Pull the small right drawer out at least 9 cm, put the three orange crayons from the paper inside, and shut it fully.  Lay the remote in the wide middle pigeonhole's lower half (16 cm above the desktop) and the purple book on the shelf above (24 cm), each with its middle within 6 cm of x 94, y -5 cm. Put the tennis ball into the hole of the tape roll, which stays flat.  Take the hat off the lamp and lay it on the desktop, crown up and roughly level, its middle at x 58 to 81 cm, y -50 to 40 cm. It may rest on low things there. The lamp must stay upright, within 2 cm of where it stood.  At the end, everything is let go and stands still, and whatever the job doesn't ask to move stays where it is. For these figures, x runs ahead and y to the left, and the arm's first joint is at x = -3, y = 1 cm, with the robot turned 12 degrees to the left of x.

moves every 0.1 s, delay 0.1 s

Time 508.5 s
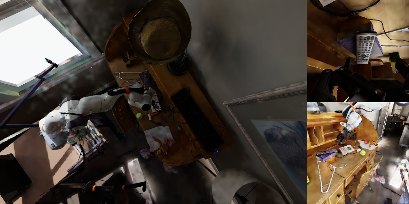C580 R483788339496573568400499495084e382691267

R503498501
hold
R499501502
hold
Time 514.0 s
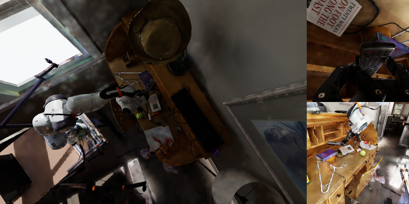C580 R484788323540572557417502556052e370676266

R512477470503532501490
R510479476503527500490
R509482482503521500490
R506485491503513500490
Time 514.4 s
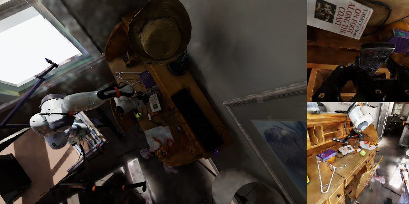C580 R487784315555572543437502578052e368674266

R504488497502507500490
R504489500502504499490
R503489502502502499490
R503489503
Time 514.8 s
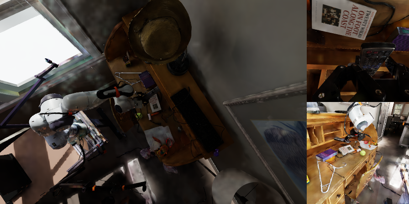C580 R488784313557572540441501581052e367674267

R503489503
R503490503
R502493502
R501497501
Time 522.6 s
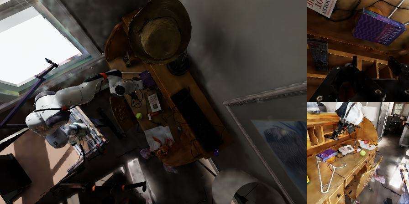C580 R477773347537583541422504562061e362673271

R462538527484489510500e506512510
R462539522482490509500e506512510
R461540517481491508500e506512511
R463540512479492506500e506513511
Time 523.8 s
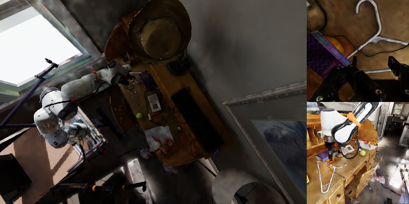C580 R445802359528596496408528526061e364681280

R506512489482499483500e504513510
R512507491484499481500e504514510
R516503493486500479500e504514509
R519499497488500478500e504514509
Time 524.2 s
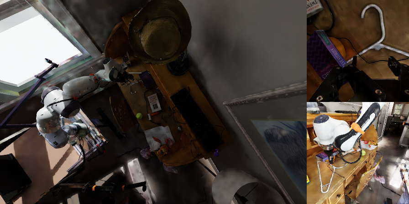C580 R444805359546587484413548513061e365684283

R521495500490499477500e504514509
R523491504493499476500e503513509
R524488507495499476500e503513508
R524486509497499476500e503512508
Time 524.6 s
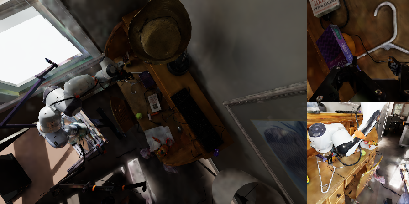C580 R447804362562577482423563506061e365687285

R523484511499499476500e503512507
R522483513501498477500e503511507
R520483514502498479500e503510506
R519483513503499481500e502510506
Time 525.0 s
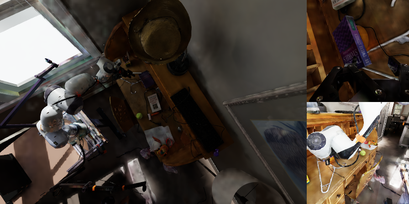C580 R450800367576563486436577502061e365689286

R518483512504499482500e502509505
R517484511504499484500e502509505
R515486509504500485500e502508504
R513488507503501488500e502507504
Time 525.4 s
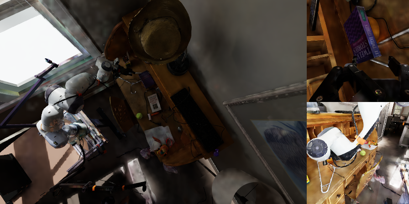C580 R452796372583554491446584502061e365690287

R512491504503501490500e502507503
R511493501502502492500e502505502
R511494498502502493500
R511495497501502494500
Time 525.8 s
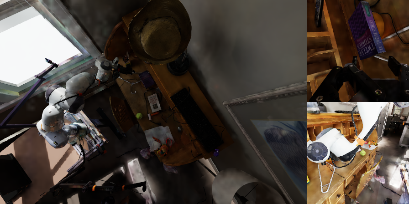C580 R453795374585552492448586503061e365691288

R510495496501502494500
R510495496501502494500
R508497497501502495500
R505499498501502497500
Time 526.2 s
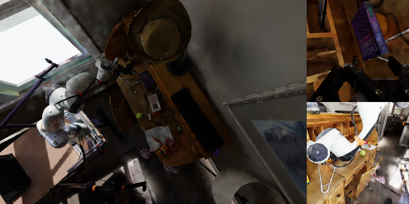C580 R455794373587548491452588504061e366691288

R502500500
hold
hold
hold
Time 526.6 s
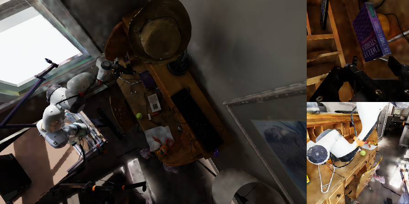C580 R455794373588547491453588505061e366692288

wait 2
R501514499499499493500
R503528498498499487500
R502534498498500486500
R506541499498500484500
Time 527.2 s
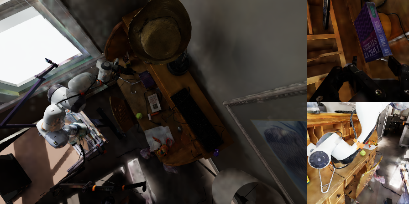C580 R456799372591539491461592504061e366697291

R512538501498500483500
R515530502498500485500
R521521502499500489500
R525512503500500493500
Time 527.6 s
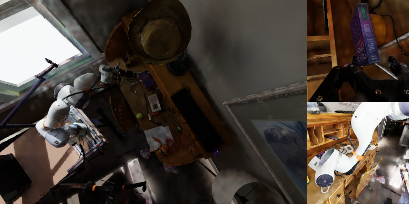C580 R459811371596525490475597502061e366708297

R527504502500500496500
R522500502
R518501502
R515502502
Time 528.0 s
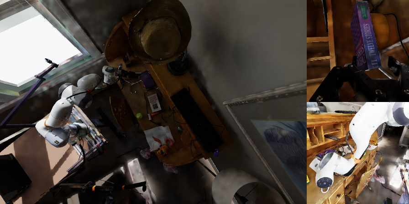C580 R464811371597522489478597503061e367713298

R514503502
R514504501
R514505502498497501500
R514505502498497502500
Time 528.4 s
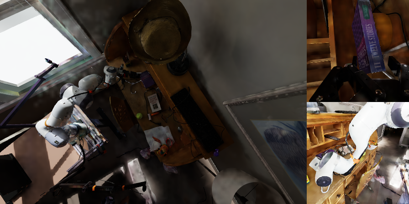C580 R467811371597521488479598504061e368715297

R514506503498497502500
R511505503498497502500
R508504504498497502500
R505504504498497503500
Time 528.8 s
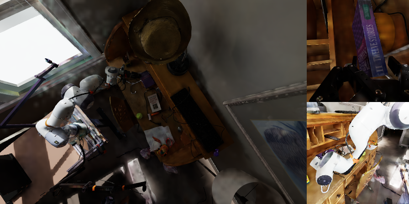C580 R470811370597520488480598505061e368716297

R504503504498497503500
R503503504498497503500
R503503503497497503500
R503502502498498502460
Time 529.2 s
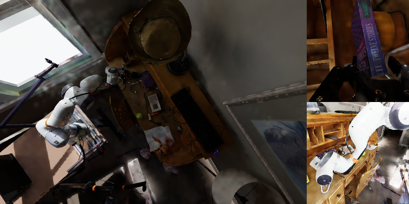C580 R470812371597522490479598504061e369717297

R502501501498499501460
R501500501499500501460
R499500500499500501460
R499500500500500500461
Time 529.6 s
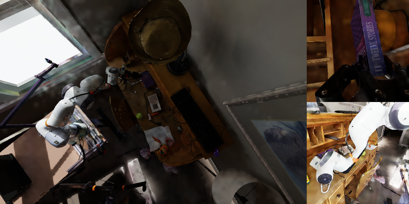C580 R471812371597522491478597502037e369717297

R499501499500501500463
R498501499501501500463
R498501499501501500463
R498501498
R498501498
R498501498
R498501498
R498501498
R498501498
R498501499
R499502498
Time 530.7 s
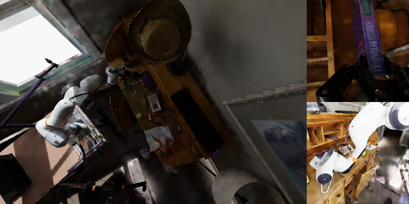C580 R471812372597522491478598502037e369717297

R499502498
R499502498
R499502498
R499502498
R499502498
R498502498
R499502498
R499502498
R499502498
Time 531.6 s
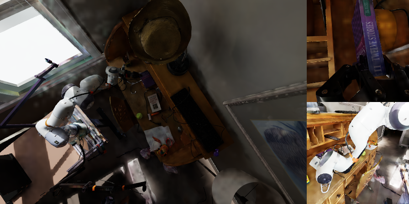C580 R471812371597522490478598503037e368715297

R498477497
R497452496
R490432485499496499490
R484418474499493497464
R478414462498489496468
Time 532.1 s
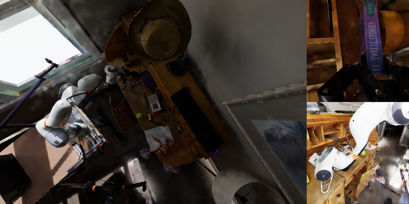C580 R469799368597522490478597504031e366703293

R476411454498487494469
R484413446498484492469
R491416439498482492490
R505426434498481492490
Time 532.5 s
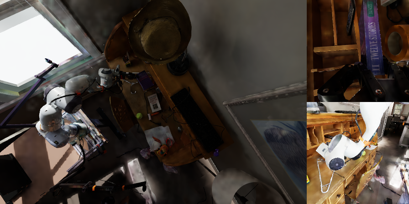C580 R465782356598517499483598503031e362685284

R516434431498481492490
R524441431498481491490
R528446434498481491490
R523454449498484492490
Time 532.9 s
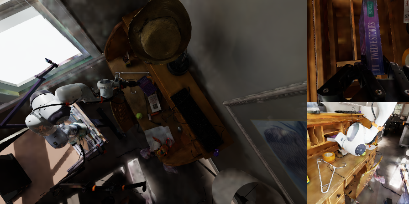C580 R475768331598510514490599501031e359670270

R517460464498486493490
R507467486498489495490
R500473502498491496490
R498477510498493496490
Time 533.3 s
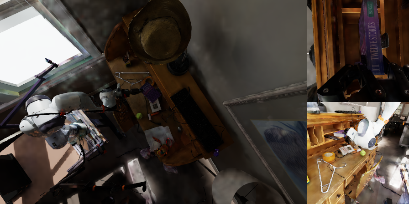C580 R479764321598508519491600501031e358666263

R498479512498493496490
R499479512497493496490
R500479512497494496490
R501481510498495496490
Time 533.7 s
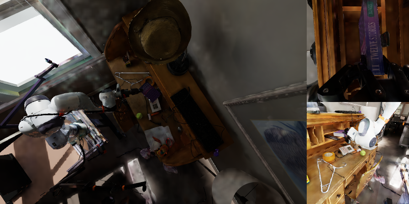C580 R478762323597507522493600500031e357665263

R500486506498497497490
R500494503498498499490
hold
R500502499
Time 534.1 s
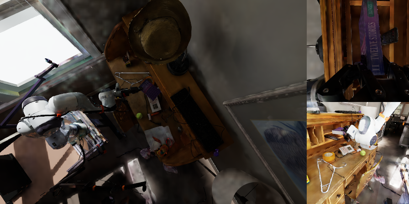C580 R478758325597505525495600500031e356664262

R501502499
R502501499
R502501499
R502501499
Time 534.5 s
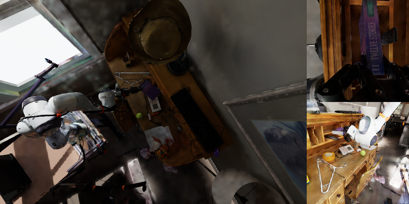C580 R478759325597506525495600499031e356664261

R502501499
hold
hold
hold
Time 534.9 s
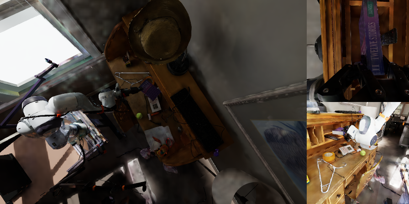C580 R478759324597506525495600498031e356664262

hold
R515501507
R528501513
R540502518
R548504522
R552507523
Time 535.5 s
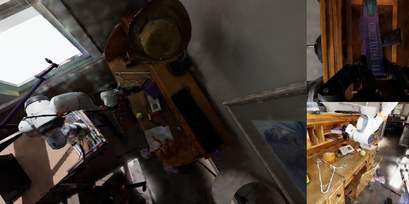C580 R487757328597506525495600499031e361667263

R552509524
R553510525
R550510525
R546509523
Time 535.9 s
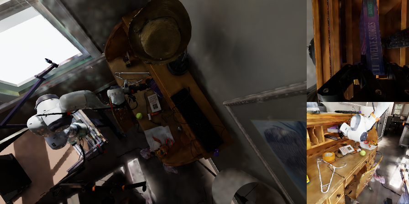C580 R498757333597506525495600498031e367673266

R538509520
R531509518
R526509516e514526516
R522508514e511523515
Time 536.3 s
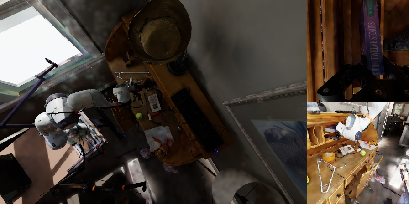C580 R507758337597506525495600498031e372680269

R519507513
R516507513
R513507512
R509509509
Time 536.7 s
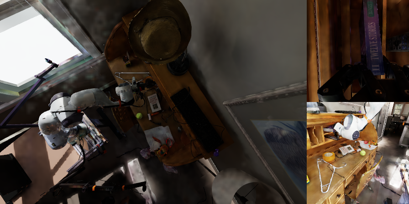C580 R512759339597506526495600498031e375684271

R507512508
R505514507
R504512506
R504509505
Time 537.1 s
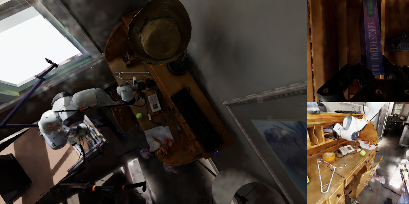C580 R513761340596506526494600498031e376686272

R503506505
R503504505
R502503504501501500519
R502504504501501500519
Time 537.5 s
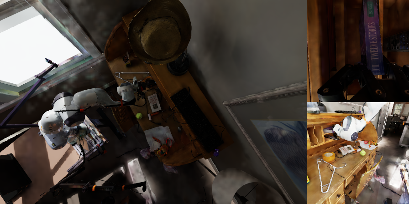C580 R513762340597506525494600498031e376687272

R502504504501501500519
R501505503501501500512
R500505502
R500504500
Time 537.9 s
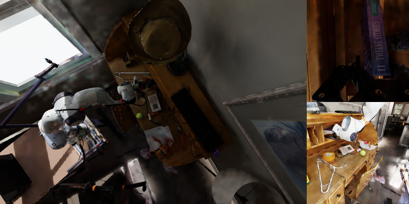C580 R513762342597505525495600499050e376687273

R500503498
R500502497
R500501498
hold
